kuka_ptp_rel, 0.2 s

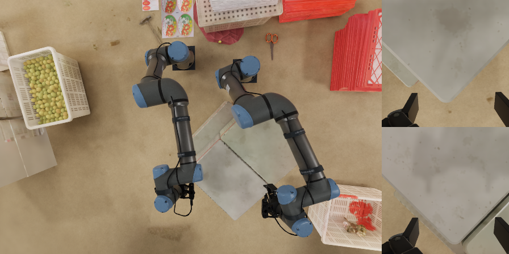R joints -249 -121 -43 -111 76 110, -665 -436 535, -6 24 -97, 97 24 0, 87. L joints -259 -124 -42 -101 104 -81, -698 -12 509, 7 -23 -97, -97 -24 -1, 88. Camera -242 -56 1617, -15 8 -99, 21 -97 -11

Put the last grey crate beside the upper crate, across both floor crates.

R: PTP_REL {A1 0.03, A2 -0.22, A3 1.08, A4 -0.83, A5 0.00, A6 0.03}
R: GRIP(87.6)
